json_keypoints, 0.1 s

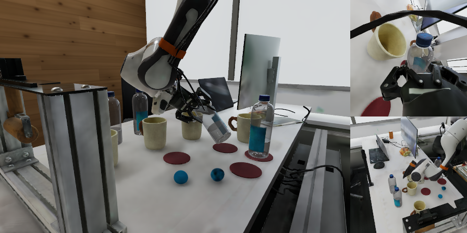R 519 -236 120, -46 -71 -53, -64 -15 76, 66. Camera 169 416 303, 59 -77 -25, -79 -61 0
{"arm": {"points": [573.8, -150.9, 184.0, 546.0, -229.9, 87.9, 491.1, -242.8, 153.0]}}

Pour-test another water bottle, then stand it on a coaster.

{"arm": {"points": [541.4, -144.7, 193.3, 528.3, -238.7, 113.1, 471.6, -235.5, 144.9]}}
